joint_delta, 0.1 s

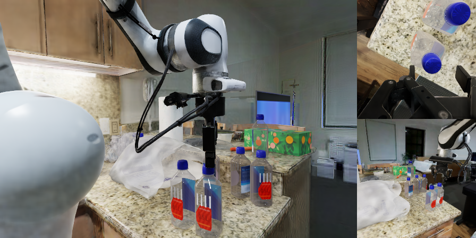R joints 2 -27 -8 -151 -3 126 63, 389 -41 76, 1 1 -100, 91 41 2, 61. Camera -57 -275 209, 80 60 -5, 60 -80 -2

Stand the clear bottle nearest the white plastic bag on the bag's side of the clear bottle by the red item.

R498533535579515445600501
